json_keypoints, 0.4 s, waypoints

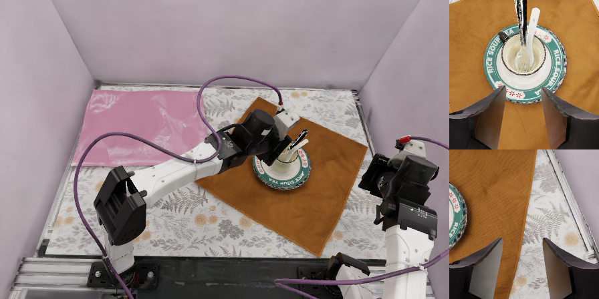R 241 -398 201, 75 -29 -59, -36 -93 0, 49. L 336 -123 198, 51 -67 -54, -80 -61 0, 44. Camera -96 28 878, 52 -1 -85, 2 -100 2
{"right": {"points": [150.3, -363.4, 271.5, 253.2, -366.2, 200.9, 228.4, -430.3, 200.6]}, "left": {"points": [274.3, -42.4, 262.2, 310.2, -142.3, 197.7, 361.3, -103.4, 197.8]}}

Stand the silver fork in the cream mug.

{"right": {"points": [150.4, -363.3, 271.5, 253.4, -366.0, 200.8, 228.2, -430.7, 200.7]}, "left": {"points": [220.3, 27.0, 300.5, 246.4, -79.4, 234.6, 316.3, -26.0, 234.9]}}
